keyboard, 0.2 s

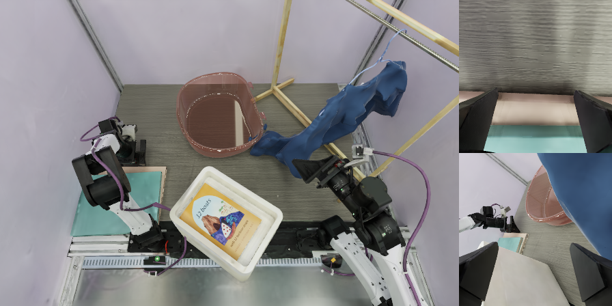R 205 653 336, -50 5 87, 62 72 31, 89. L -424 932 486, -1 94 34, 100 1 0, 88. Camera 956, -2 87 49, 100 2 0

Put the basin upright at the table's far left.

-
